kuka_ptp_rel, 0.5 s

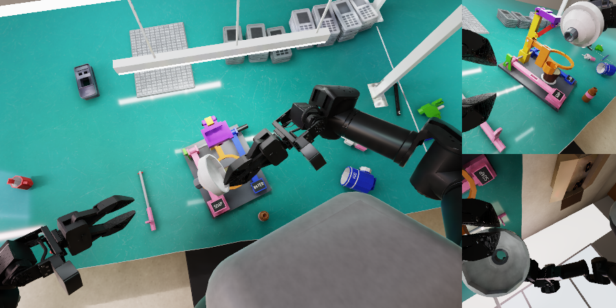R joints -48 -37 73 -75 -4 -66 46, 280 33 196, -42 87 -27, 43 45 78, 5. L joints 43 55 27 -97 -14 -60 -40, 276 300 152, 32 -77 -56, -64 26 -72, 40. Camera 168 51 861, 27 -6 -96, -21 -98 0

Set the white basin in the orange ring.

R: PTP_REL {A1 -20.82, A2 5.95, A3 12.23, A4 -9.58, A5 -0.48, A6 16.00, A7 22.79}
R: GRIP(0.0)
L: PTP_REL {A1 0.02, A2 0.02, A3 0.03, A4 -0.07, A5 0.06, A6 0.06, A7 -0.04}
L: GRIP(40.0)
